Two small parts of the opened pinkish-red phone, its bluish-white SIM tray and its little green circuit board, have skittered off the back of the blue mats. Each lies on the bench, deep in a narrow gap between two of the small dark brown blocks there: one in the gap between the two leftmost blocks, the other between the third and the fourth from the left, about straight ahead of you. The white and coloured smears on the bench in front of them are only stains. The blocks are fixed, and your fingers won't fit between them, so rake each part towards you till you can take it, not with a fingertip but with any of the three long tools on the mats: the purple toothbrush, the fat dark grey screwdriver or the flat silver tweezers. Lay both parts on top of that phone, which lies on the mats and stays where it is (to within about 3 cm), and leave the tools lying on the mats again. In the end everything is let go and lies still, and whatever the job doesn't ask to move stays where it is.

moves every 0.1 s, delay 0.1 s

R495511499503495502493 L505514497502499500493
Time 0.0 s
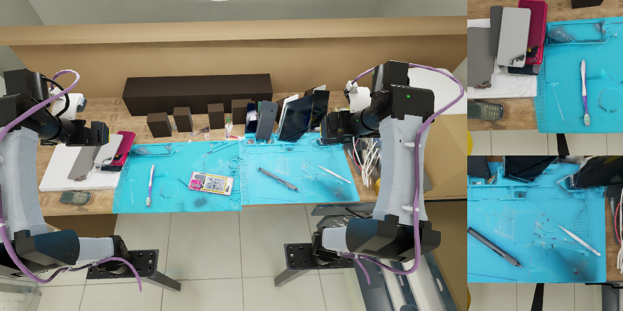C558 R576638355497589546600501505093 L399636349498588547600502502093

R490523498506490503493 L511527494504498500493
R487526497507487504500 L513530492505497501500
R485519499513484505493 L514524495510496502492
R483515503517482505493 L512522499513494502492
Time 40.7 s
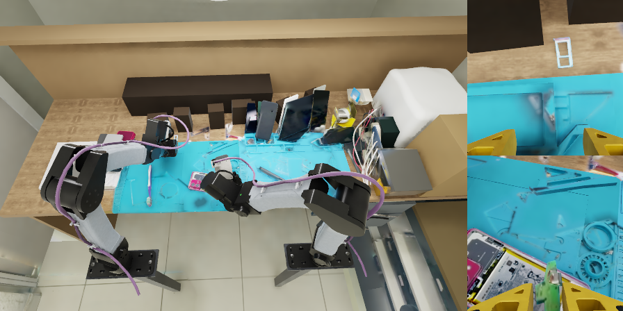C558 R488695351478560577595497530014 L434703391499577564600501500037

R496499503501501503500 L506492527505505499500
R497497502501501503500 L505491525505504499500
R499499501 L504491524505504499500
L504491523505504499500
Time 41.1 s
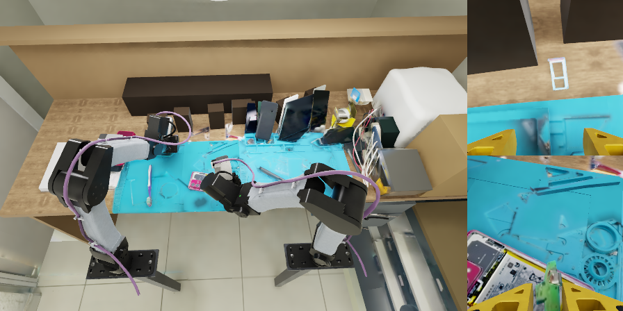C558 R487695351477558578596499529014 L435703395499576565600502499037

L504492522505504499500
L504493522505504499500
L504492519505504499500
L503492517504504499500
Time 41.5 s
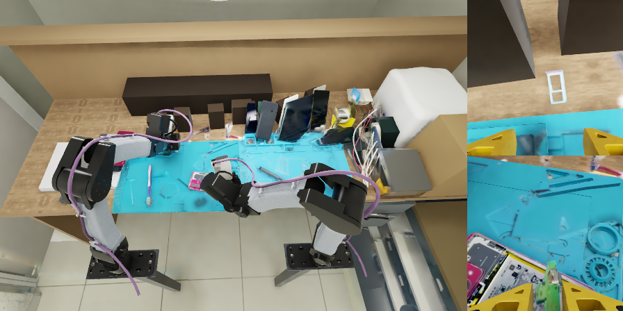C558 R487694351477558578596500529014 L436703397500575566600502498037

L503491515504503498500
L502491514504503498500
L502492513504503498500
L502493513504503498500
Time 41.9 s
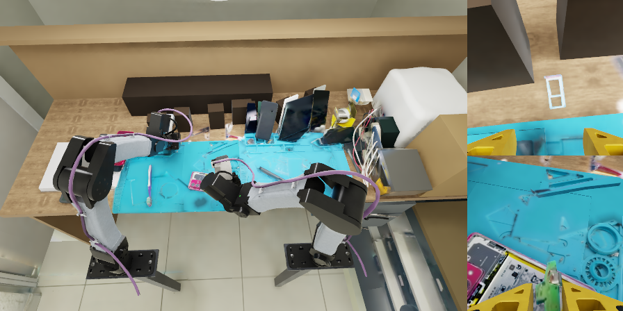C558 R487695351477558578596500529014 L436703399501575566600502497037

L502493511503502499500
L503495507502502499500
L502497503
hold
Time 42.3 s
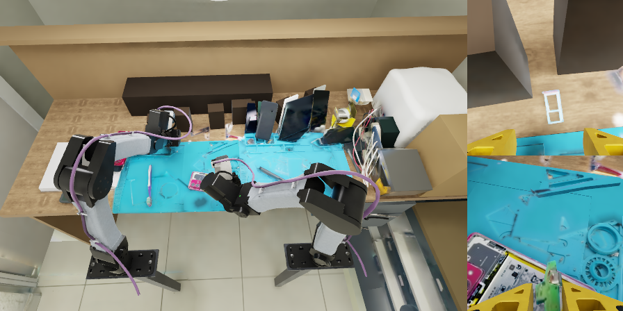C558 R487695351477558578596500529014 L437701401503573568600501495037

hold
hold
hold
R501515500 L503502507
R501530500 L506503515
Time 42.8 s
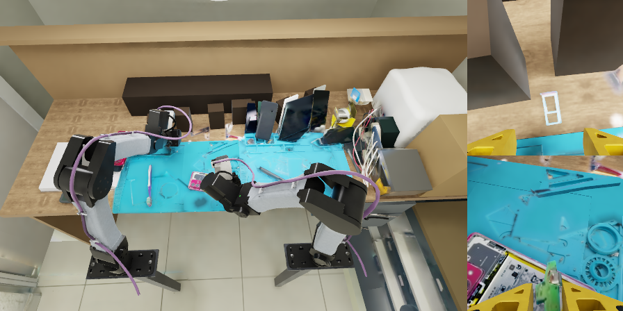C558 R487695351477558578596499529014 L437701401503573568600500495037

R500529500 L505502514
R497522502 L504506510
R491510504503500506500 L503509505
R489505505503500507500 L502513503
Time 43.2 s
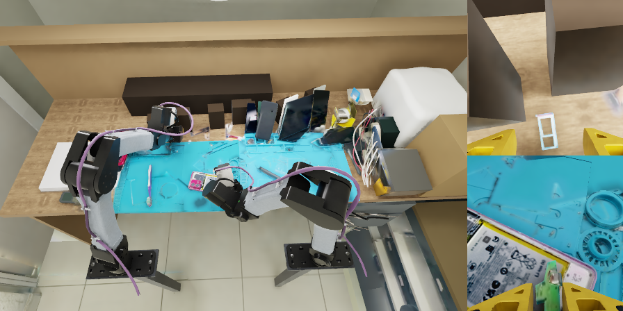C558 R490708350480561577596495529014 L438703406503573568600500495037

R492505504503500506500 L501513500
R493499503502500505500 L501510500
R493496503502500505500 L501508500
R494496502502499504516 L501510499
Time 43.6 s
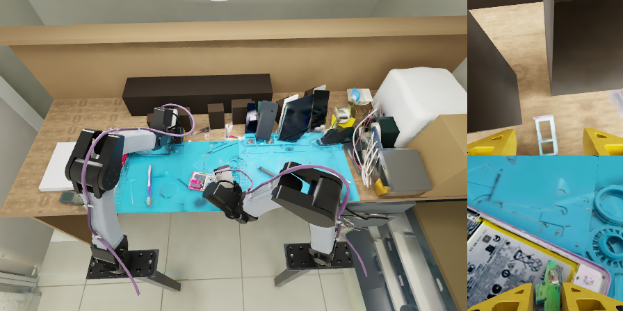C558 R489709351479560577596497528017 L438706407503574567600501495037

R494496502501499504516 L501512498
R495496502501500503510 L501513498
R495496502 L501513497
R495481502503499506500 L501513497
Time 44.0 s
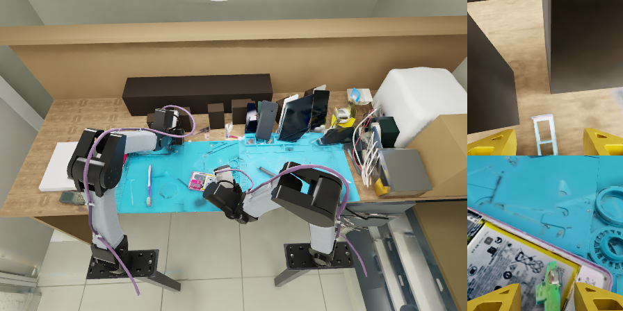C558 R489709351478559578596498528029 L438708407503574567600501495037

R495466502504499510500 L500513497
R496463501504499510500 L500512497
R500451501505499513500 L500512496
R504446501505499514500 L500512496
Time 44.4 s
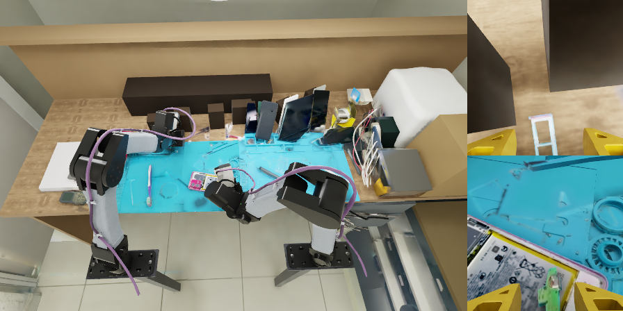C558 R489701351474554580596505529029 L438711407503574567600500495037

R507453500504499511500 L500511496
R517461501503499508507 L499512495
R529470501502499504507 L499513495
R537478500 L499514494
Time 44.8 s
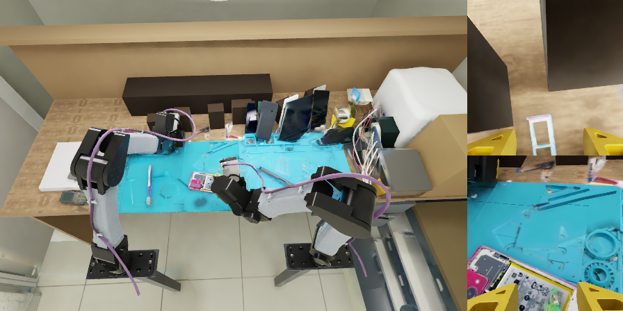C558 R495690351471548583596513527036 L439711407504573568600500494037

R538478499500497500507 L499514494
R537480498499496499507 L499514494
R538484496498495498500 L498514494
R539486495498495497506 L498513494
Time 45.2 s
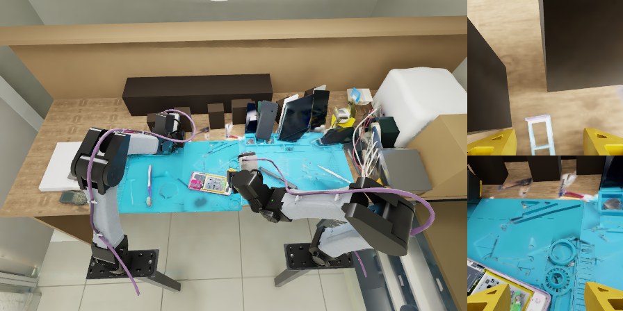C558 R506683352471546584596515525042 L439712407504572569600500494037

R540488494498494496506 L498512494
R500500500500500500500 L500500500500500500500
R500500500
R494502499
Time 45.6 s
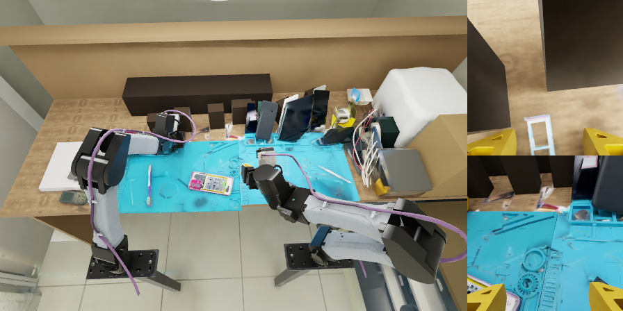C558 R513684352473548584596513524048 L439712407504572569600500494037

R501488502502500504500
R500484502503500505500
R499486501502500504500
R499487501502500504500
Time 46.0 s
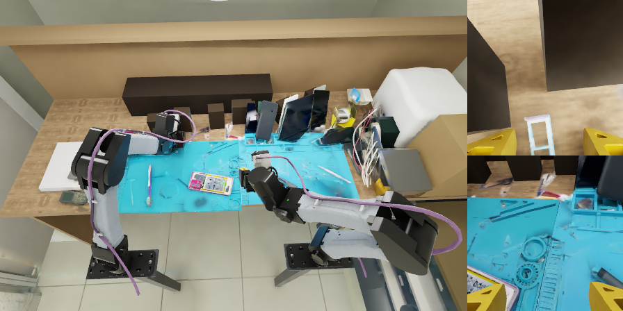C558 R514684352473548584596512524048 L439712407504572569600500494037

R499487501502500504500
R499488501502500504500
R499492501
R499496501
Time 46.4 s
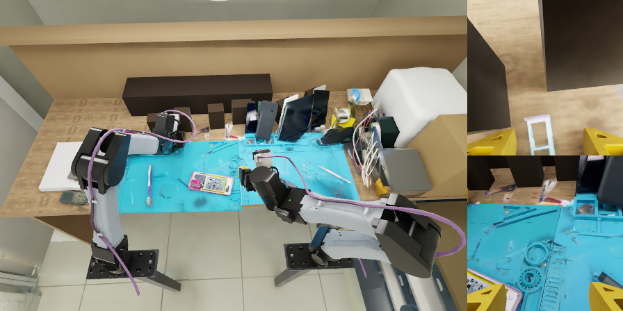C558 R514681353472545585596515524048 L439712407504572569600500494037

R498498500
R498498500
R498498500 L500502499
R498498500 L499503499
R498498500 L499505499500500500496
R498498500 L499506498
R498498500 L499506498500500500494
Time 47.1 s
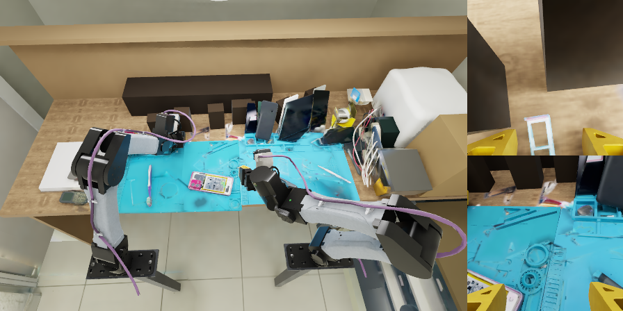C558 R514681353472545585596515524048 L439712407504572569600500494034

R498499500 L499506498
L499506498
L499506498
L499506498
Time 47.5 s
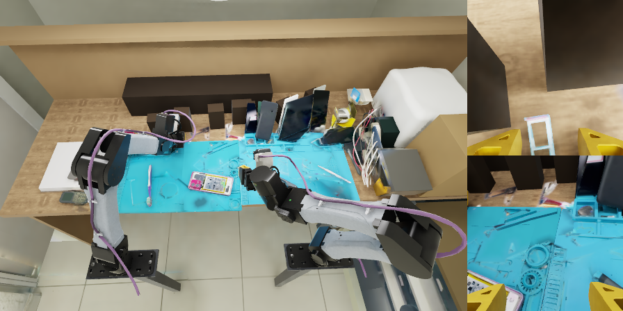C558 R513681353472545585596515524048 L439712407504572569600500494030

L499506498
L499506498500500500495
L499506498500500500495
L499506498500500500493
L499506498500500500493
L499506498500500500493
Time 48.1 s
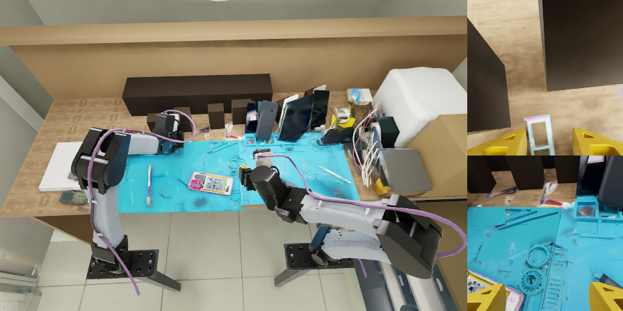C558 R513681353471545585596516524048 L439712407504572569600500494021

L499506498500500500493
L499506498500500500493
L499506498500500500493
L499506498
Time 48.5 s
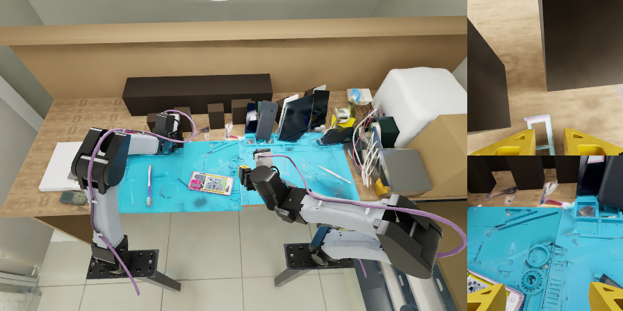C558 R513681353471545585596516524048 L439712407504572569600500494010

L499506498
L499506498
L499506498
L499506498
L499506498
L499506498
L499506498
L499506498
L499506498
L499506498
L499506498
L499506498
L499506498
L499506498
L499506498
L499506498
L499506498
L498502499503499500514
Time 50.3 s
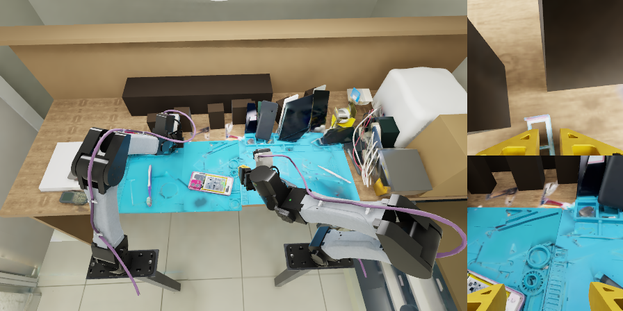C558 R513680353471545585596516524048 L439712407504572569600500494008

L496498500506499501514
L496499500506499501507
L496501499504499501500
L496505496
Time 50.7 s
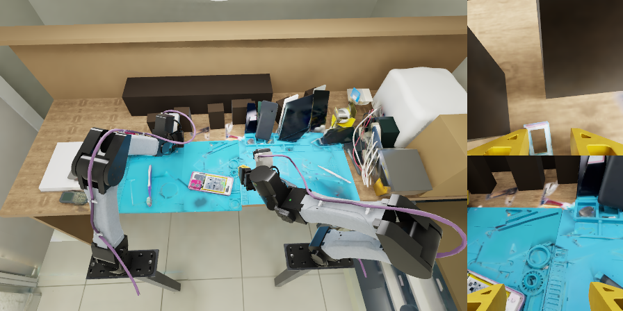C558 R513680353471545585596516524048 L439711408505569572600499494021

L496507496
L496509496
L496510495
L496510495
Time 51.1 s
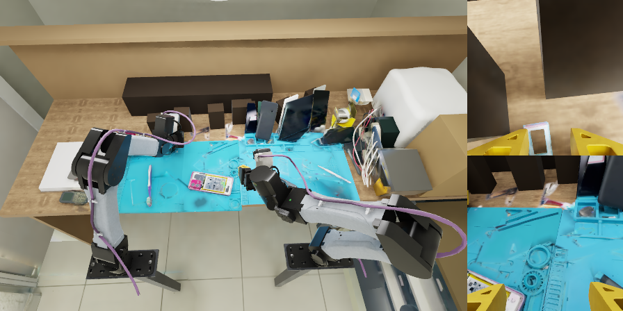C558 R513680353471545585596516524048 L439712408505569572600499494021

L495508495
L495507495
L495507495
L495507495
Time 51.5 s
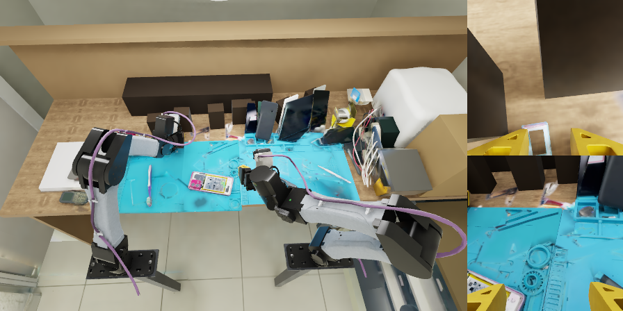C558 R513680353471545585596516524048 L439712408506569573600499493021

L495507495
L495507495
L496507495
L496506495
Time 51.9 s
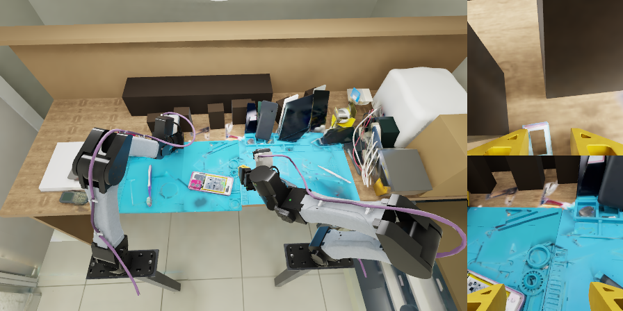C558 R513680353471545585596516524048 L439712408506567574600499494021

L497506495498499502500
L497506496498499502500
L498506496
L498506496
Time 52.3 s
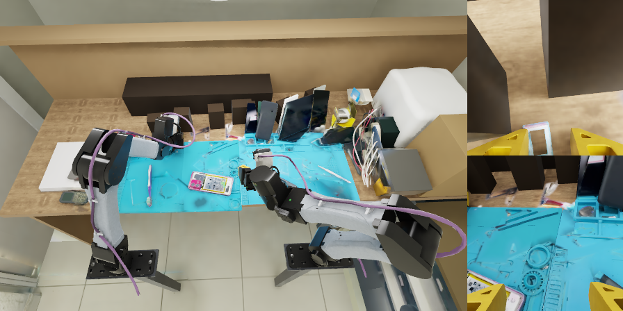C558 R513680353471545585596516524048 L439712408505567574600499494021

L498506496
L498505496
L498505496
L499505496
L499505496
L499505497
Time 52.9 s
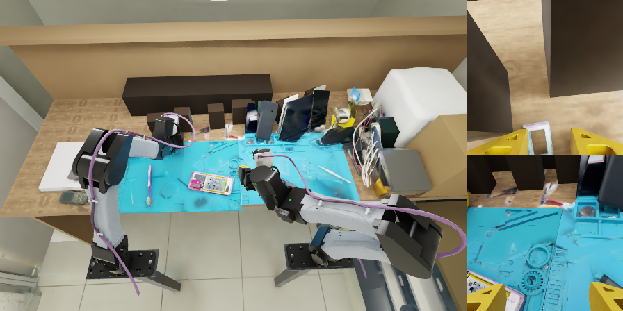C558 R513680353471545585596516524048 L438712408504567574600500494021

L499505497
L499505497
L499505497
L499505497
L500504497
L500504497
L499504497
L500504497
L500503498
L500503498
L500503498
L500503498
L500503498
L500503498
L500503498
L500503498
L500503498
L500503498
L502499499
L504495500
L504492500
L504490500
L502490498497498499513
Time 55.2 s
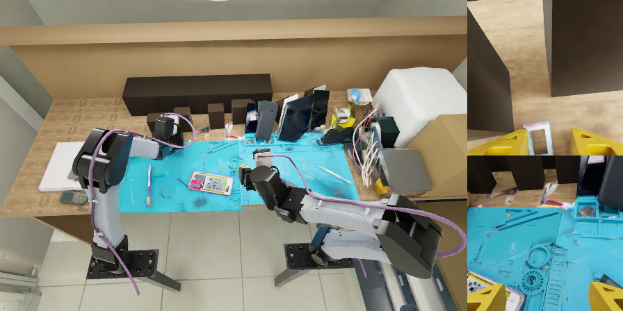C558 R513680353471545585596516524048 L438712408503567575600501495021

L501491497495496499513
L499493498495496499507
L497495498496496499500
L497497498498497499500
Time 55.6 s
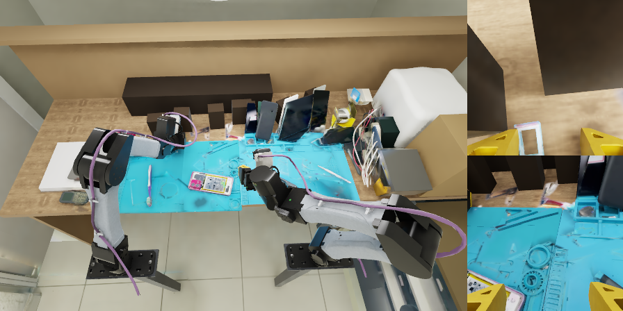C558 R513680353471545585596516524048 L439712407503569573600501495034

L497499498498497499500
L497501498498497499500
L497504497498497499500
L497504497498497499500
L497503497498497499500
L497503497498497499500
L497503497498497499500
L497503497498497499500
L497503497498497499500
L497503497498497499500
L497503497498497499500
L497503497498497499500
L497503497498497499500
L497503497498497499500
L497503497498497499500
L497503497498497499500
L497503497498497499495
L497503497498497499495
L497503497498497499493
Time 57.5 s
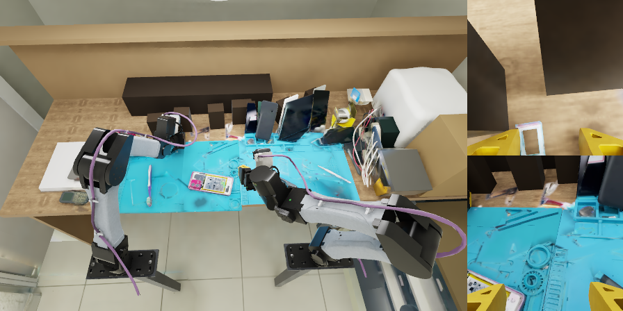C558 R513680353471545585596516524048 L439712407502568573600501497029

L499503497498498499493
L500503497498499499493
L502503497498501499493
L503503497498502499493
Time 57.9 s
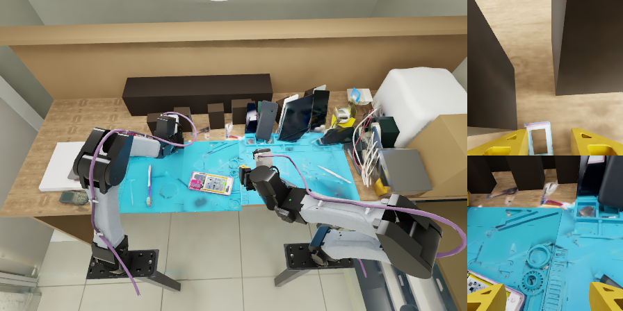C558 R513680353471545585596516524048 L437712408499568573600501500018

L504503497498502499493
L505503497498502499493
L505503497498503499495
L507503497498503498500
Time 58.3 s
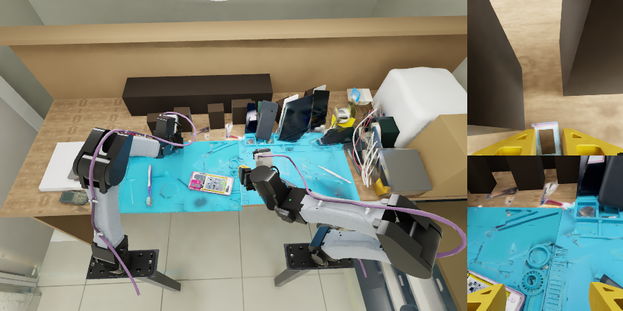C558 R513680353471545585596516524048 L437712408498568573600502501010

L507503497498503499500
L506503497498503499500
L506503497498503499500
L506503497498504499500
L506503497498504499500
L506503497498504499500
L506503497498504499500
L506503497498504499500
L506503497498504499500
L507503497498504499500
L506503497498504499500
L506503497498504499500
L506503497498504499500
L506503497498504499500
L506503497498504499500
L506503497498504499500
L507495497500504499500
L506486497502504498500
L506478497503504498500
L507470498505504498500
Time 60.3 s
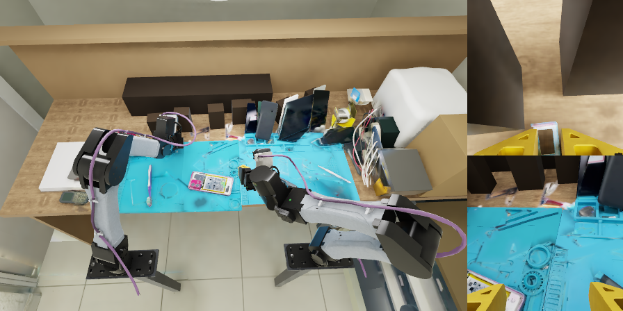C558 R513680353471545585596516524048 L436712407498569573600501501010

L506471500502504498500
L506471503499504499500
L507473506501504498526
L508475507502504498527
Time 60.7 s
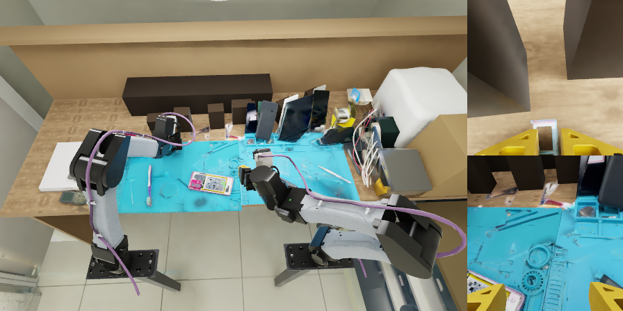C558 R513680353471545585596516524048 L436712404498573568600502501028

L508474508505503498514
L507474509506503498500
L507474509506503498500
L507474509506503498500
L507474509506503498500
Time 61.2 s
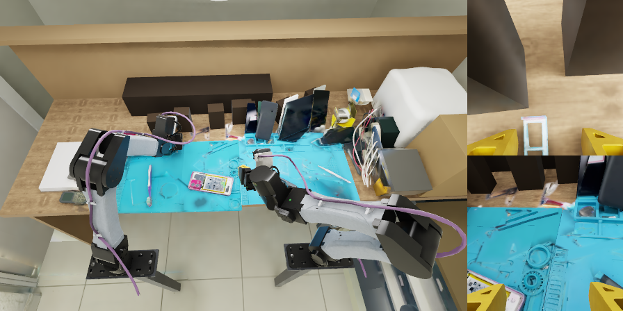C558 R513680353471545585596516524048 L436712404498573568600502501035

L507475509506503498500
L507476511507503498500
L507477513507502498500
L506479514508502498500
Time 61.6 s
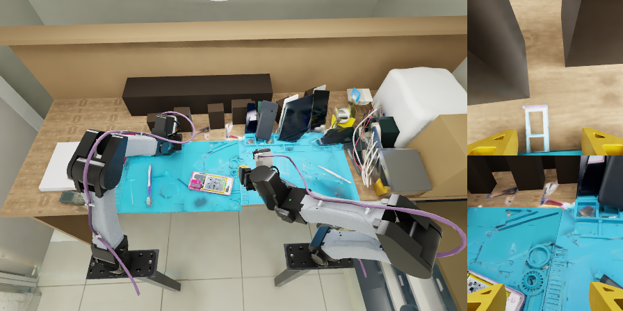C558 R513680353471545585596516524048 L436711402499576565600502500035

L505480515508501498500
L504480515509501498500
L504481514508501499500
L503484512507500499500
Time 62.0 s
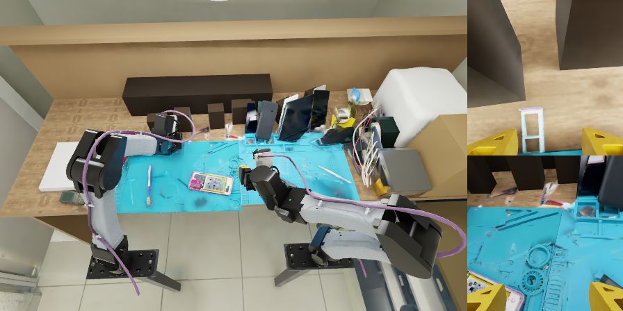C558 R513680353471545585596516524048 L437709403500574567600501499035

L502489510506500499500
L500494506504500500500
L500499503
L500501500
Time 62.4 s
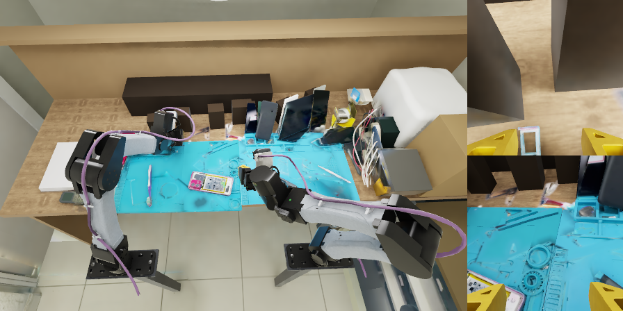C558 R513680353471545585596516524048 L438706406501571571600500498035

L499502499
L499503499
L499503498
L499503498
L499503498
L499503498
L500503498
L499503498
L500507497496500499518
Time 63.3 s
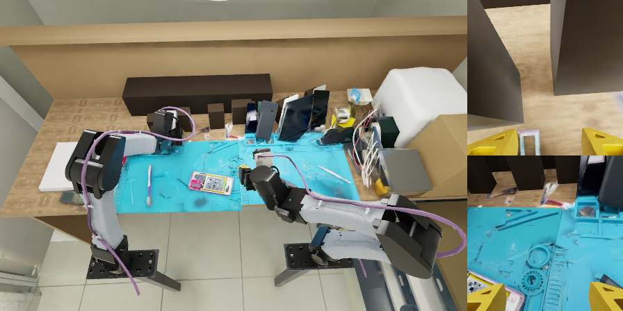C558 R513680353471545585596516524048 L438706406501570571600500498035

L501511495493501499518
L501513495494502499518
L501516496494501499510
L500518497495501499505
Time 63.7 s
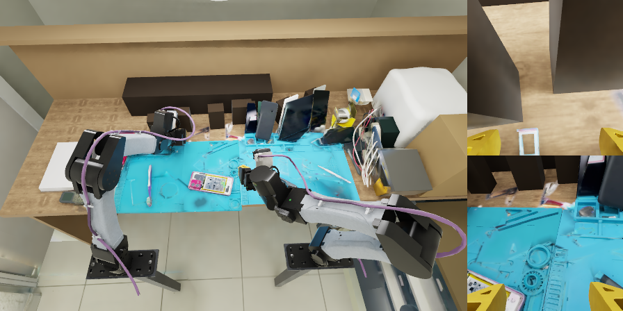C558 R513680353471545585596516524048 L438706406502571570600500497062

L500521497495501500500
L499523497495500500500
L499525497495500500500
L499527496495500500500
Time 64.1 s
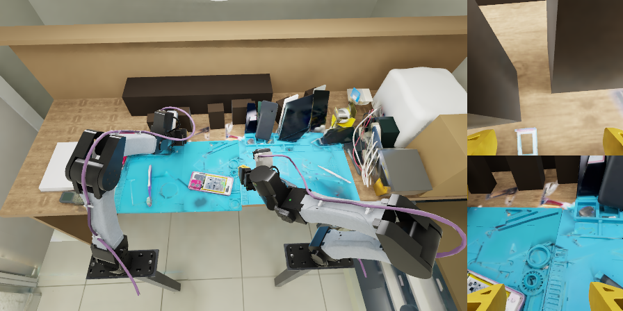C558 R513680353471545585596516524048 L438707406502571570600500497062

L499526497495500500500
L499526496496500500500
L499527496496500500500
L499525496496500500500
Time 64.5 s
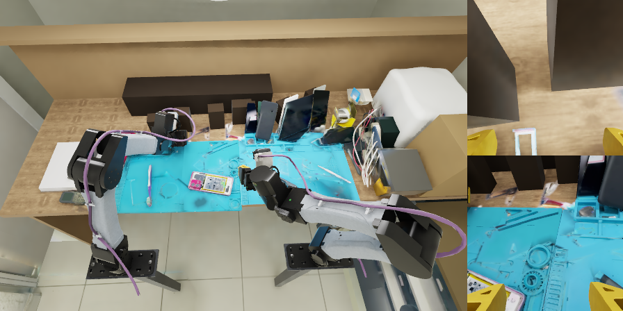C558 R513680353471545585596516524048 L438708406502571570600500497062

L498525494495500500500
L498524493495500500500
L498523494495500500500
L498523493495500500500
L498524493495500500500
